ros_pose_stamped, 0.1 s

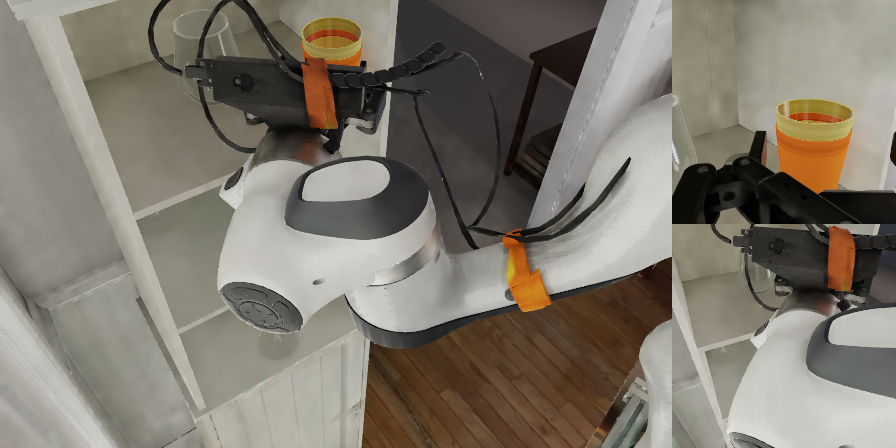R 556 81 597, 57 -82 -1, -82 -57 0, 88. Camera 146 513 981, 45 -50 -74, -74 -67 0
pose: {position: {x: 0.5560, y: 0.0807, z: 0.5974}, orientation: {x: 0.630, y: -0.329, z: 0.622, w: 0.328}}
gripper: {position: 0.0880}

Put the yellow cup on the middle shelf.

pose: {position: {x: 0.5846, y: 0.0478, z: 0.6020}, orientation: {x: 0.629, y: -0.320, z: 0.630, w: 0.323}}
